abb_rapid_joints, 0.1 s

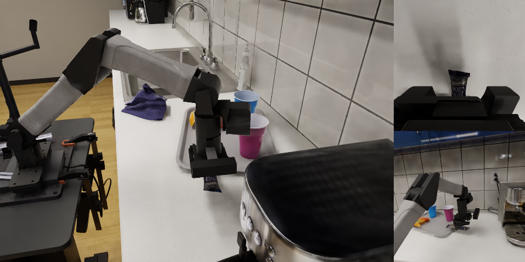R joints -24 141 120 -66 -1 75, 454 -155 48, 6 -1 -100, -98 17 -6, 39. Camera 269 -740 524, 22 84 -50, 97 -26 0
MoveAbsJ [-24.2,141.0,120.0,-65.9,-0.9,75.4], vmax, fine, tool0;
g_MoveTo 38.6;

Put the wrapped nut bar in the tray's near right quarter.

MoveAbsJ [-15.7,137.1,117.3,-66.4,-0.6,89.5], vmax, fine, tool0;
g_MoveTo 0.0;
